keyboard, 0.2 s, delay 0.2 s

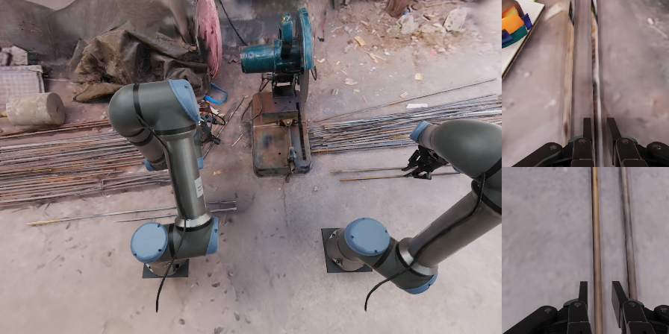R 666 1074 527, -40 92 -1, -2 0 100, 24. L -177 1172 758, 23 86 45, 89 0 -46, 16. Camera 1200, 0 89 46, 100 -1 0

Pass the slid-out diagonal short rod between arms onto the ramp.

L> f2 x1
